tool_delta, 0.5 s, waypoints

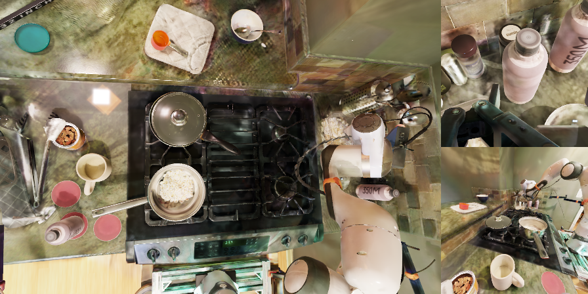R 777 761 72, 71 66 -24, -31 -1 -95, 90. Camera 929, 22 96 14, 97 -23 0

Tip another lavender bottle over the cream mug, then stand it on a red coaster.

R495490499503502498500
